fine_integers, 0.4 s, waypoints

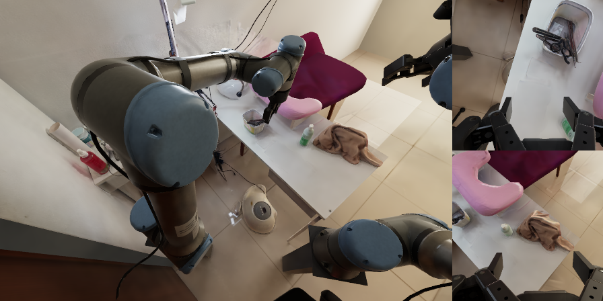R 369 -370 434, 49 0 -87, -1 -100 0, 87. L 466 -55 192, 7 9 -99, 90 -44 3, 66. Camera -118 2 763, 56 16 -82, 16 -98 -8
36933,-37023,43420,30398,-100,7926,8704,46641,-5454,19169,-26309,-16458,-1664,6610

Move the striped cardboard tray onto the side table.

36935,-37026,43422,30397,-101,7926,8705,42510,10689,20371,-23105,-19949,-3311,6633
